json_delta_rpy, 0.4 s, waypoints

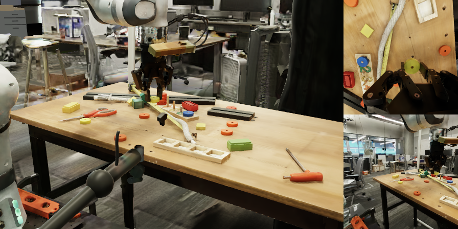R 516 -74 108, 3 0 -100, -94 33 -3, 36. Camera -446 -809 437, 78 54 -30, 57 -82 0

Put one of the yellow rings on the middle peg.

{"arm": {"position": {"x": 177.1, "y": 46.2, "z": -19.3}, "rotation": {"roll": -0.2, "pitch": 1.6, "yaw": -1.4}, "grip": 0.14}}
